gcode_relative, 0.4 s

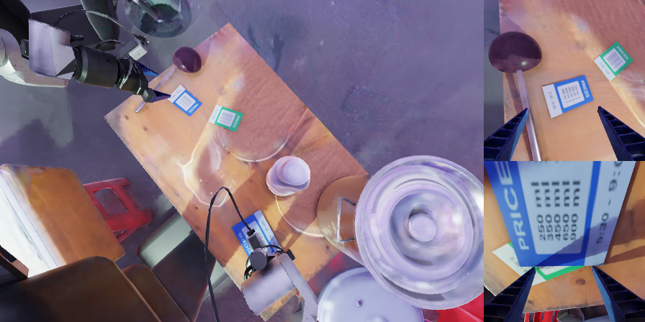R 221 -179 15, -3 -15 -99, 98 -18 0, 81. L 335 498 109, 59 -24 -77, -16 -97 17, 97. Camera 306 74 761, 9 9 -99, 75 -66 1

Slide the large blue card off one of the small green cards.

T1 G91 G1 X7.3 Y21.3 Z0.1 A0.0 B-0.3 C2.5 S80.3
T2 G91 G1 X0.0 Y0.0 Z0.0 A0.0 B0.0 C0.0 S98.1
